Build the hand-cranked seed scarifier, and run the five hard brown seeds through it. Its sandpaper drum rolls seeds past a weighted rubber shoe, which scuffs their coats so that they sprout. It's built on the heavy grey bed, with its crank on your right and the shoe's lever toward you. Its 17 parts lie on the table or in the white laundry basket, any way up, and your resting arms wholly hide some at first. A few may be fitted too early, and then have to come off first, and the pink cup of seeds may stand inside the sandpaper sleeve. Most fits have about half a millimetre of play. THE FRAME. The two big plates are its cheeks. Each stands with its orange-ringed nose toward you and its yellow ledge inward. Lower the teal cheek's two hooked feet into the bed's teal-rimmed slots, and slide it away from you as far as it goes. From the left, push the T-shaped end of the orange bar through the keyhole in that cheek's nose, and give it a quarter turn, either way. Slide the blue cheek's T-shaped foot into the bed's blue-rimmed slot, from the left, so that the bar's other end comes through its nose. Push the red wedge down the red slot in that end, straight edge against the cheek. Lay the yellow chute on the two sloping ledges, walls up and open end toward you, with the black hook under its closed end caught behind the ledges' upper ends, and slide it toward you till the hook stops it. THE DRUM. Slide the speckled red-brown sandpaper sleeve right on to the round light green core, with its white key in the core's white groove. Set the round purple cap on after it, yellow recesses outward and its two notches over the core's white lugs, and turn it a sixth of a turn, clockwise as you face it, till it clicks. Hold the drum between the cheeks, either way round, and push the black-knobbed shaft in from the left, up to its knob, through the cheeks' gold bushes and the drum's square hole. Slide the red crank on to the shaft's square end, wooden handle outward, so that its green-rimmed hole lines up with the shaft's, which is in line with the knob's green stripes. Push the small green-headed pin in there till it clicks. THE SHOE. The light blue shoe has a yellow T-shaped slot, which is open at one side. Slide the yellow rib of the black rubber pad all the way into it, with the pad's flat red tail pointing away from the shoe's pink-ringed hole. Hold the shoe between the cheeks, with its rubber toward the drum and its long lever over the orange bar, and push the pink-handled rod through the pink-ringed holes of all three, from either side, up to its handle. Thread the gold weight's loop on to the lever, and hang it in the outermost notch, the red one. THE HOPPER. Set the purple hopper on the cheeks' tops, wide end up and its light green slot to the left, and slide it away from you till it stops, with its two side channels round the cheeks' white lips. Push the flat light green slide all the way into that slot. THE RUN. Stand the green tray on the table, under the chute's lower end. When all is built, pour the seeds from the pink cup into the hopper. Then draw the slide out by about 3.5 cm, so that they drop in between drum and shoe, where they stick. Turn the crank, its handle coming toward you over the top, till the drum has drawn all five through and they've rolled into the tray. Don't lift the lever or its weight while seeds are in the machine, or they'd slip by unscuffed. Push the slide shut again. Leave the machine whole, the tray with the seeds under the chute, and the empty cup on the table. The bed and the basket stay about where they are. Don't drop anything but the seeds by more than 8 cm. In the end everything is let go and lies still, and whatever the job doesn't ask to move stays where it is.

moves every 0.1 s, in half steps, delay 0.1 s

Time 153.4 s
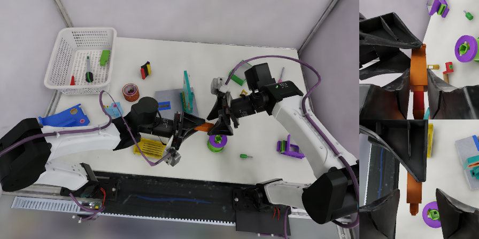C562 R524655330413548493504520598056 L521658328598518490481596479022

R535484502 L499496504
R528492495494498500500
R523498492492496500500
R517500489490496501500
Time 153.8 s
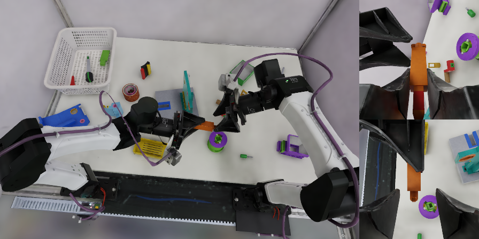C562 R529652332413549496505517598056 L521657329598517491481596479022

R516496490491496503500
R514494492491498503500
R516492493493498504500
R511494494491498506500
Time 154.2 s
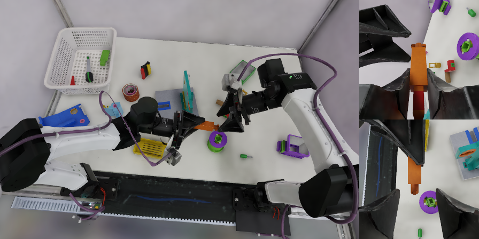C562 R531651332414550496505516599056 L521657329598517491481596480022

R507496493491498506500
R501498493490498504500
R499500493491498506500
R497498494493498504500
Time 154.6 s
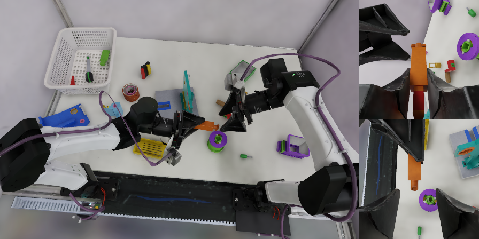C562 R532651331413550495504517598056 L521657329598517491481596480022

R499500496493498504500
R499500496493500504500
hold
hold
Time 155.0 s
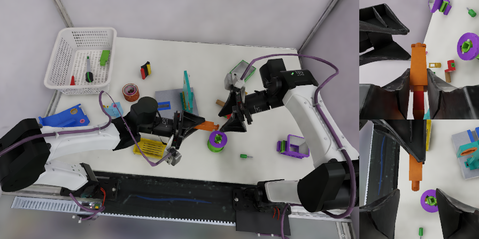C562 R532651331413548494504520598056 L521657329598517491481596480022

hold
hold
hold
hold
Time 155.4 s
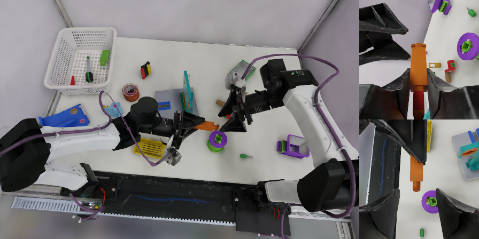C562 R532651331412548493504520598056 L521657329598517491481596480022

L489502508490498498490
L477504517483496497490
L457508528469494494490
L442516538458490494490
L433522535448490492490
L435520528443492494490
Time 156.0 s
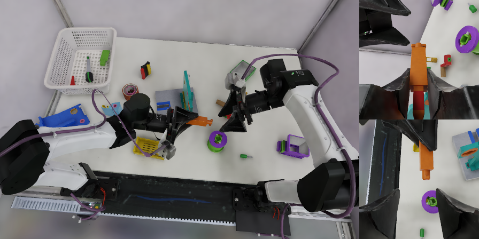C562 R532651331412548493504520598056 L513658335599514496486593465022

L435520519441494491490
L438518516441494491490
L439522512441494491490
L443522511439496492490
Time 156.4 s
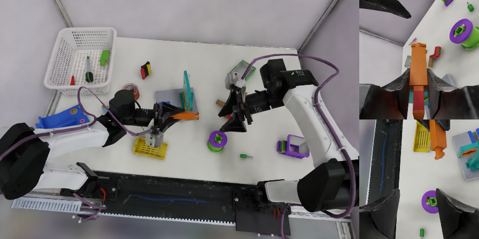C562 R532651331412548493504520598056 L503661340600509500493581442022

L449522508439496492490
L455524508439494492490
L463528508436494492490
L470532510436494492490
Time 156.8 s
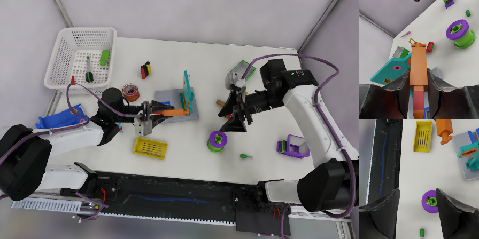C562 R532651331412548493504520598056 L496662342600504503500565424022

L476536515435492494490
L480536517435492494490
L483534520435490494490
L486532522436488492490
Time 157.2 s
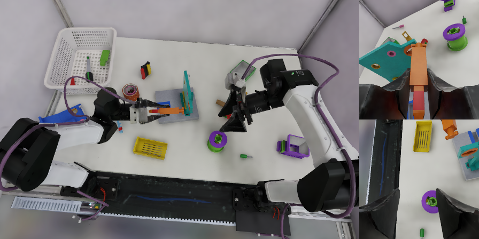C562 R532651331412548493504520598056 L493665345600502507506542410022

L486532522438488491490
L487528524441488491490
L491524523448488492490
L496520521453490493490
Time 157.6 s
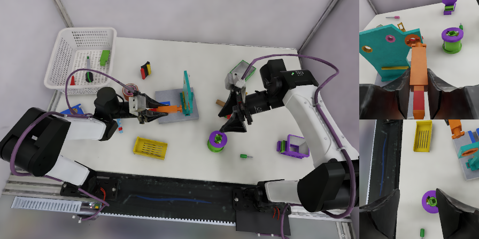C562 R532651331412548493504520598056 L491668348599500511511517402022

L508512520465492493490
L517510520473492496490
L520504520482492496490
L520496520489494497490
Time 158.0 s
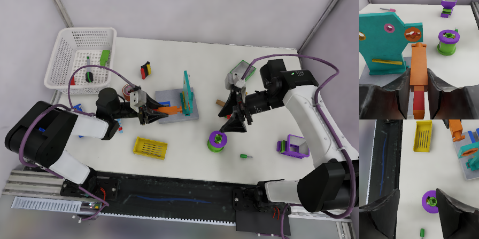C562 R532651331412548493504520598056 L492670348599500513513503401022

L521496519494494497490
L521498521496494499490
L522498520496494499490
L521500521496494499490
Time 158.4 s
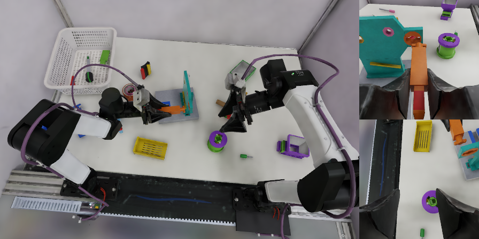C562 R532651331412548493504520598056 L495670348599500512512502401022

L514500523496494499490
L510500521496494499490
L505500520496494499490
L506498517496494499490
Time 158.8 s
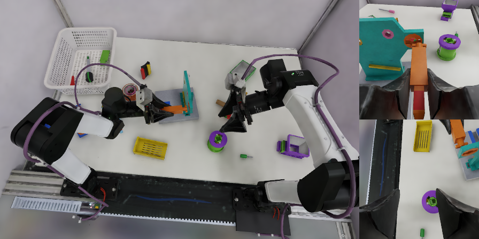C562 R532651331412548493504520598056 L497670349599500513513502401022

L506498517496494499490
L506498517497494500490
L503500514
L501500510
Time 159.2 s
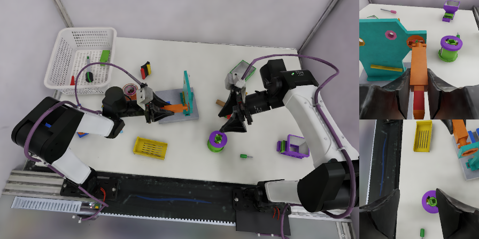C562 R532651331412548493504520598056 L497669350599499515515502401022

L501504504
L501504501
hold
hold
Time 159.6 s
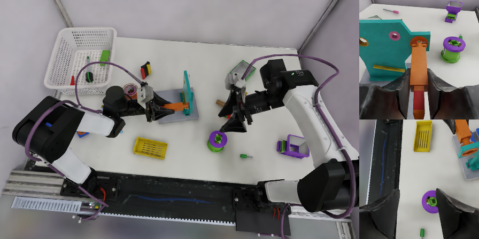C562 R532651331412548493504520598056 L497669351599499516516501401022

hold
hold
L503502500
L507500501
L510500502
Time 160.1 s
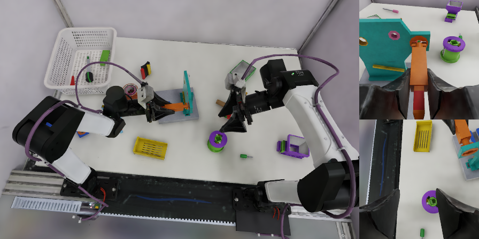C562 R532651331412548493504520598056 L498669351599500515515501401022

L510502502
L508502503
L508502503
L511500503
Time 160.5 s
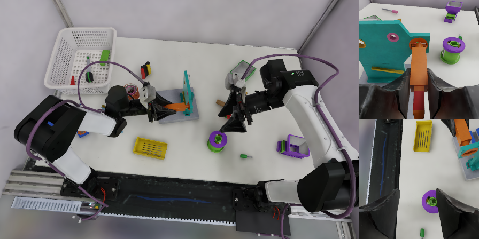C562 R532651331412548493504520598056 L499670351599500515515500401022

L514500503500500497490
L510500502
L504500501
hold
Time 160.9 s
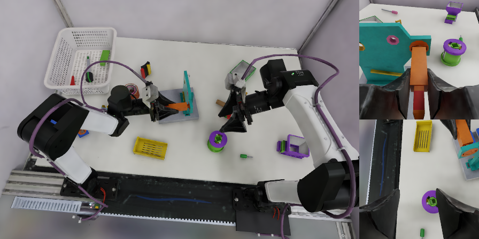C562 R532651331412548493504520598056 L501670352599499515515500401022

hold
hold
L506498500
L511498500
L510498502
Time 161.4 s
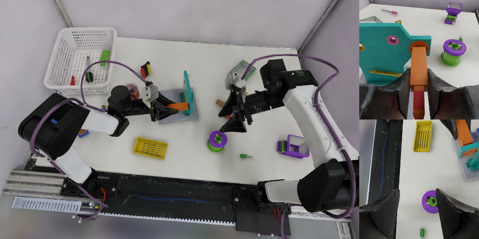C562 R532651331412548493504520598056 L501670352599499515515500401022

L513498502
L511498503
L510498502
L507498501
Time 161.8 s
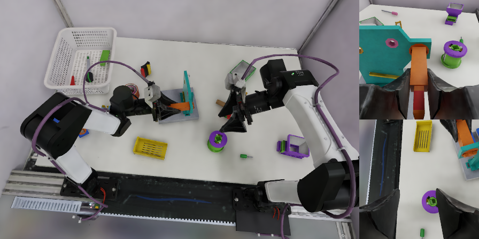C562 R532651331412548493504520598056 L503670352599499515515500401022

hold
hold
L501500501492500500490
L500498503482500498490
L499500501468500495490
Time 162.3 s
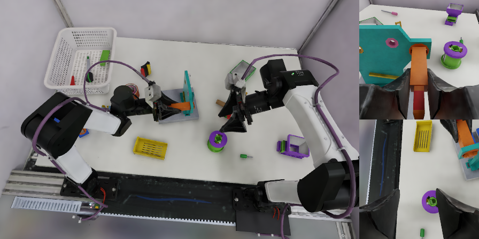C562 R532651331412548493504520598056 L503670352599499516516498401022

L499500501455500494490
L499500501448502492490
L500500500445502492490
L500500500444502491490
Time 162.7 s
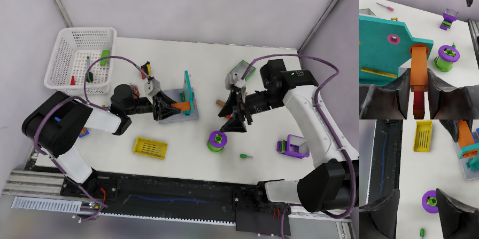C562 R532651331412548493504520598056 L503669352599499516515477404022

L500500497441502491490
L499500499441502491490
L499500499438502491490
L499500499438502491490
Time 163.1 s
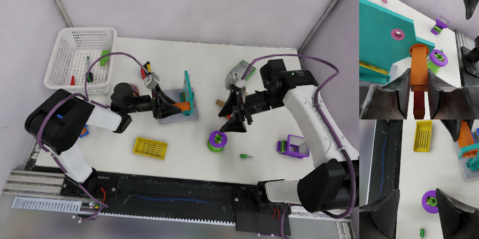C562 R532651331412548493504520598056 L503669352599499516514452413022

L499500499438502491490
L499500499438502491490
L499500499438502491490
L499500499438502491490
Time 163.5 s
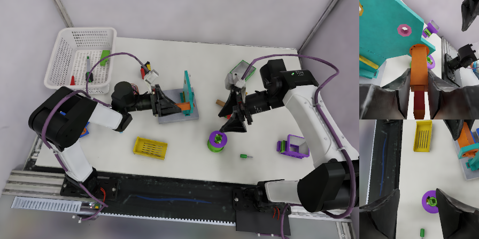C562 R532651331412548493504520598056 L503668352599499516511430429022

L500500497438502491490
L499500496438502491490
L497500497438502491490
L497500497438502491490
